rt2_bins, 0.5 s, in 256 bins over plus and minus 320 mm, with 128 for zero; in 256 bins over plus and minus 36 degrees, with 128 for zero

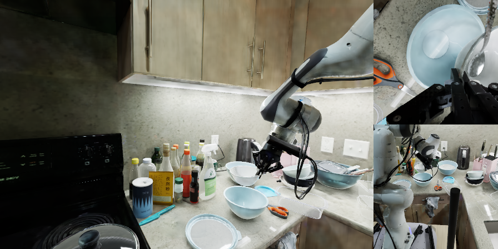R 581 -110 185, 25 28 -93, 62 69 38, 5. Camera 135 470 459, 88 -46 -10, -46 -89 2

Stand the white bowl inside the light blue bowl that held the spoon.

0 128 128 128 128 128 128 255
